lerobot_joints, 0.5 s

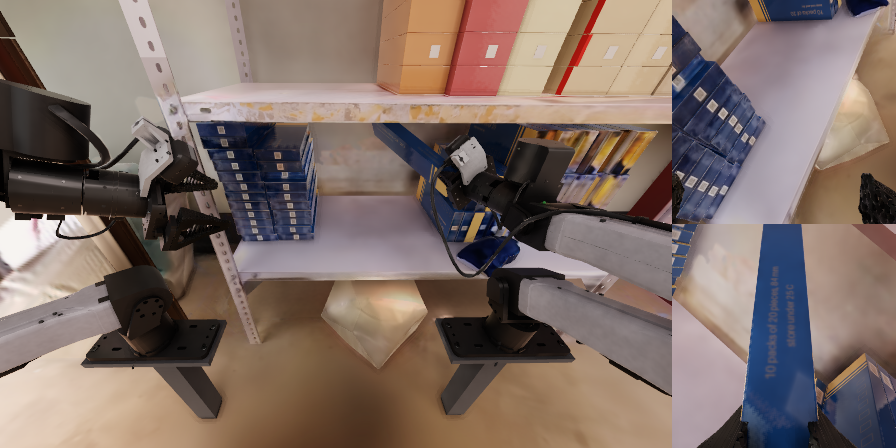R joints -1 29 12 14 -21 -37, 275 -256 220, 94 34 -7, 31 -75 58, 21. L joints -46 9 40 -57 5 24, 99 187 236, 56 -70 -44, -83 -45 -35, 91. Camera -236 -4 426, 82 -1 -57, -1 -100 0
{"right_j1.pos": -0.5, "right_j2.pos": 29.2, "right_j3.pos": 11.7, "right_j4.pos": 13.6, "right_j5.pos": -20.6, "right_j6.pos": -36.9, "right_grip.pos": 22, "left_j1.pos": -45.7, "left_j2.pos": 9.1, "left_j3.pos": 40.0, "left_j4.pos": -56.6, "left_j5.pos": 5.4, "left_j6.pos": 24.5, "left_grip.pos": 96}

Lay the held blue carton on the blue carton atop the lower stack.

{"right_j1.pos": -10.2, "right_j2.pos": 18.9, "right_j3.pos": 9.1, "right_j4.pos": 5.2, "right_j5.pos": -46.2, "right_j6.pos": -52.5, "right_grip.pos": 0, "left_j1.pos": -42.4, "left_j2.pos": 8.7, "left_j3.pos": 31.0, "left_j4.pos": -35.8, "left_j5.pos": 18.3, "left_j6.pos": 47.9, "left_grip.pos": 91}
